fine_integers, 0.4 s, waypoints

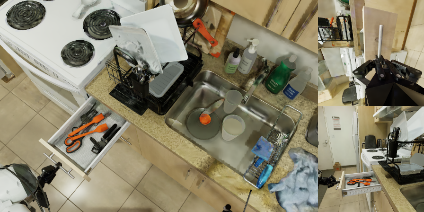R 457 155 -86, 76 -57 -31, -26 18 -95, 12. Camera 112 -353 1273, 44 1 -90, -1 -100 -1
45669,15547,-8605,-9909,19631,-14295,1215

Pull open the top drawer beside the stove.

44865,16066,-8365,-9825,19627,-14241,3244
